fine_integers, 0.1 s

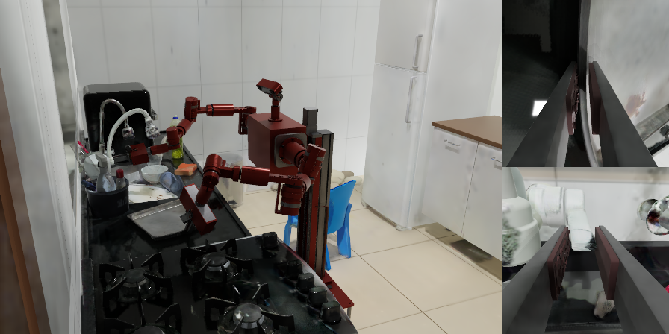R 794 -163 123, 99 0 -13, 0 -100 1, 19. L 549 417 20, 17 -52 -83, 29 -78 55, 7. Base. Head 11 39. Camera 791 1845 785, -30 -89 -34, -95 32 0
79417,-16279,12310,23560,83,20642,1927,54946,41653,1980,25207,4480,1117,705,0,0,0,1959,6829

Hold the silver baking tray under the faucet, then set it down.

79510,-16275,12589,23417,85,20890,1363,55072,41683,1703,25041,4386,1321,0,0,0,0,1940,6814
